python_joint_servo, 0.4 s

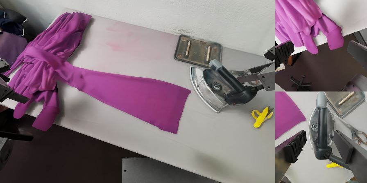R joints 147 -78 -118 -98 32 128 21, 440 -172 188, 29 18 -94, 51 -86 0, 47. L joints 48 59 -77 -111 -43 143 -1, 424 544 161, 3 -1 -100, -67 -74 -1, 96. Camera 239 182 551, 39 -3 -92, -3 -100 2
right.servo_j([2.574, -1.364, -2.057, -1.718, 0.554, 2.239, 0.366])
right.gripper.move(0.047)
left.servo_j([0.845, 1.034, -1.346, -1.935, -0.748, 2.497, -0.017])
left.gripper.move(0.096)

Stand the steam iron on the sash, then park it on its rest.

right.servo_j([2.562, -1.355, -2.073, -1.680, 0.545, 2.186, 0.351])
right.gripper.move(0.046)
left.gripper.move(0.095)
